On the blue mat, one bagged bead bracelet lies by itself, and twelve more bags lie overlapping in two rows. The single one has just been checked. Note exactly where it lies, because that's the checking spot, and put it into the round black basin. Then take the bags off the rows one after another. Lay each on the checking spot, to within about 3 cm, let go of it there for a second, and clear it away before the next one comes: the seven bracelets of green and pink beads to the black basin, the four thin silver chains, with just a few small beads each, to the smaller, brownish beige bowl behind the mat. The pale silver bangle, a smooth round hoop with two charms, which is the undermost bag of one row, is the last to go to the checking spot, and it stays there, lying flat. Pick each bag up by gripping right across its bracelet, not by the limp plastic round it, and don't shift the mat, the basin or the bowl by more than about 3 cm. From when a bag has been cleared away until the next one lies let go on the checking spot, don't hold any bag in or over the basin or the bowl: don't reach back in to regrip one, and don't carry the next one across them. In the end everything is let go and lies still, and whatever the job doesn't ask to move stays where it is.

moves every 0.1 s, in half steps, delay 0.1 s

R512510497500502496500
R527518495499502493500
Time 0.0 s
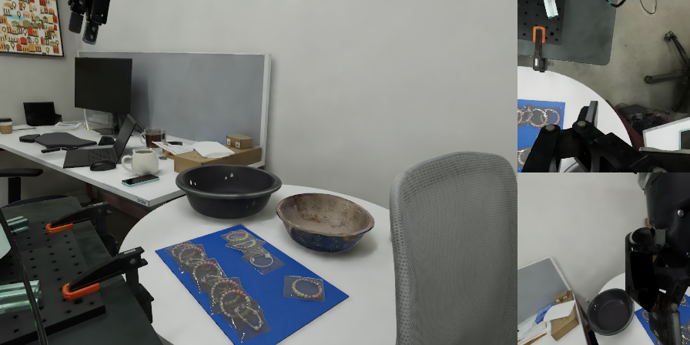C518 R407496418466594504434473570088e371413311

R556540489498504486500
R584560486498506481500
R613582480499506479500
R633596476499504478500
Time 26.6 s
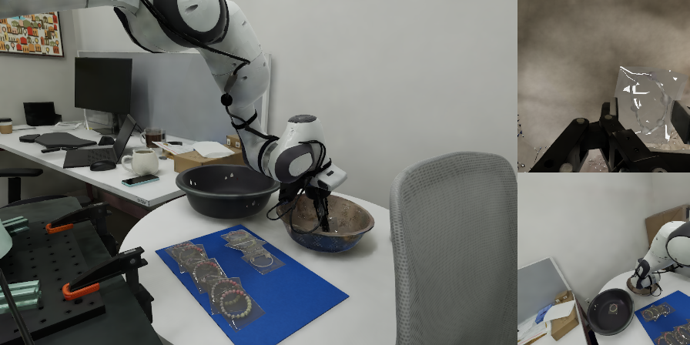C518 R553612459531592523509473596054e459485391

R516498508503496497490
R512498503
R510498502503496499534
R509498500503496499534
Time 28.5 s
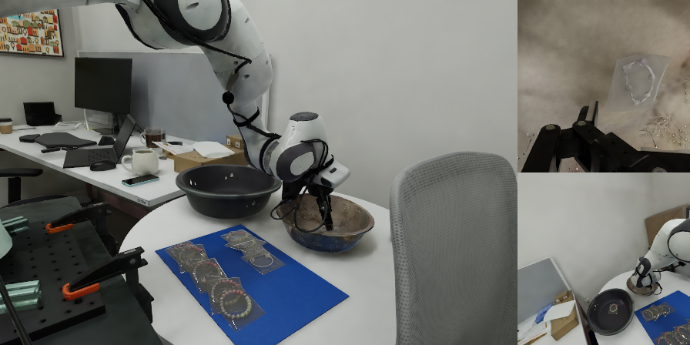C518 R554606459532591526507471595087e459480390

R386358374495534520500
R372374348494542523500
R362416323490548526500
R356452312489552528500
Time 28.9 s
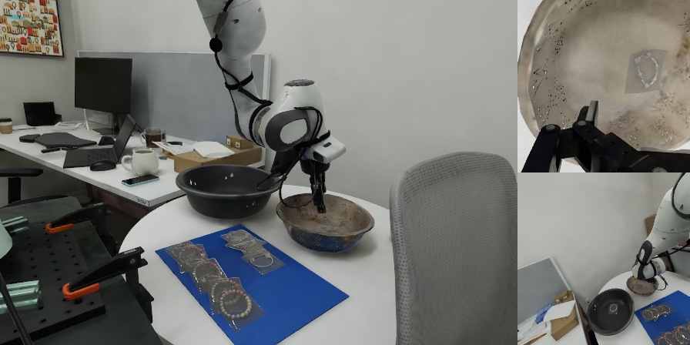C518 R544590447528594521520473594087e455457387

R356488312489554528500
R358508317491556529500
R364522327491556529500
R369528336492556527500
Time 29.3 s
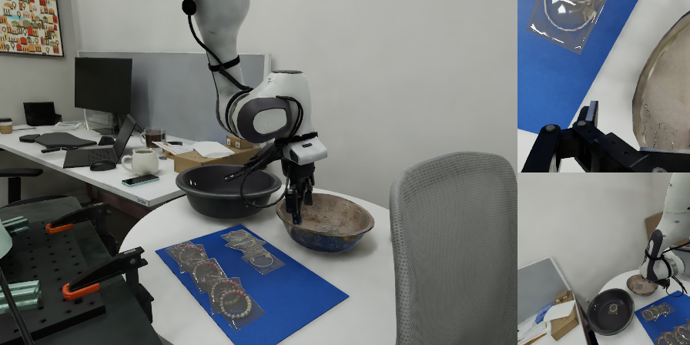C518 R525592419517598509547484587087e450443382

R375532343494554523500
R380536345494552522500
R387536350496548518500
R392536357497544516500
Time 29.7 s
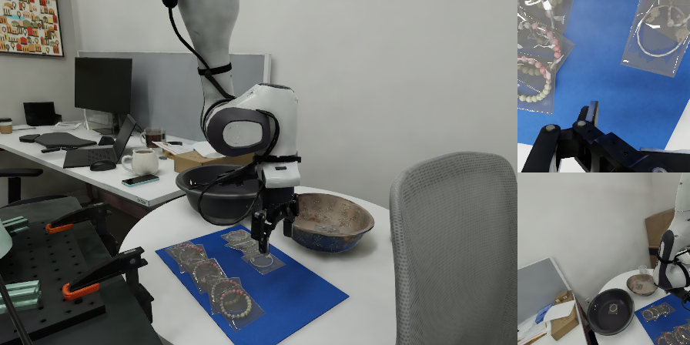C518 R507601396505600501566496575087e451440378

R404528374499536511500
R417524389500526504500
R438516416500518500500
R453512436501512498500
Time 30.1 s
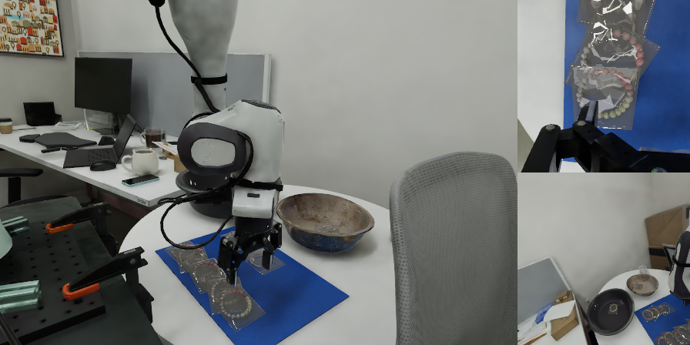C518 R496606381498600500575501566087e455441372

R472504461500508496500
R484498477500506496500
R492494485500506496500
R494492489498504495500
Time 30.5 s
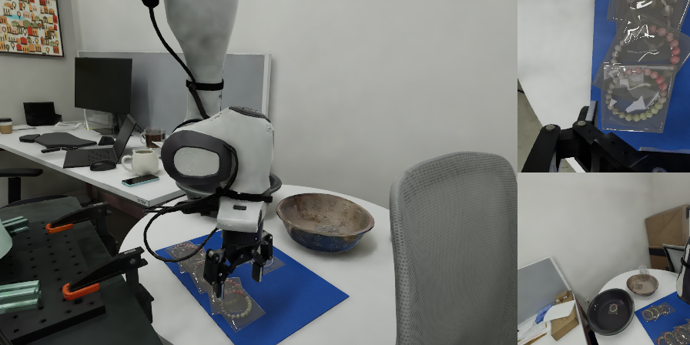C518 R492608376498600501576501565087e458441368

R497492488498506495500
R496492485498506495500
R495492487
R497492492
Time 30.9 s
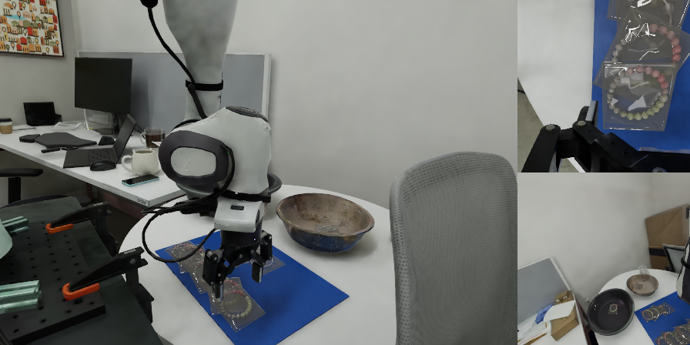C518 R491608375499600500577501564087e458441368

R499492497
R500492500
R501492503
R501494503
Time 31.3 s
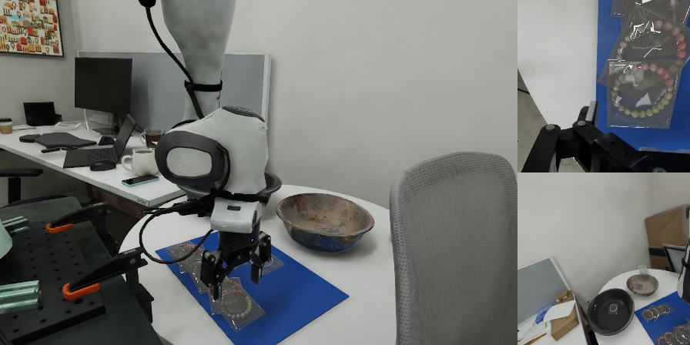C518 R491608374500600500578500563087e458441368

R499494502
R499496502
hold
hold
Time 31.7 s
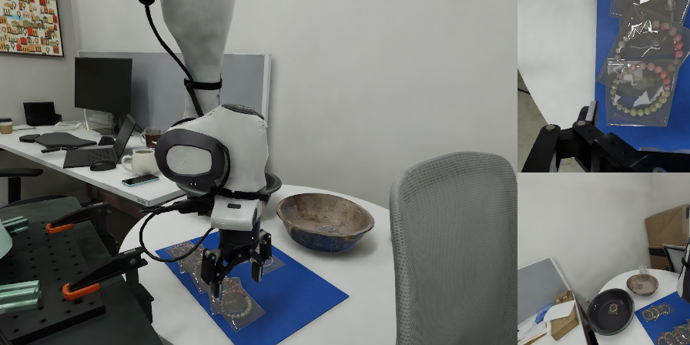C518 R491607375500600500578500563087e458441368

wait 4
R498514499
R499526497
R499546497
R501564498
R504568500
R511566501
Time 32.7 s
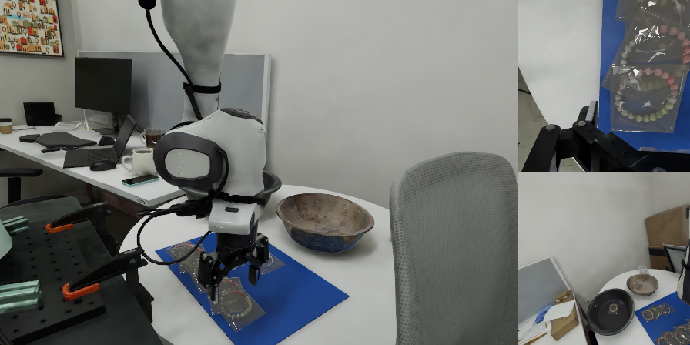C518 R489611374499600499577501563087e459443369

R513552501
R514538502
R516528503
R515522505
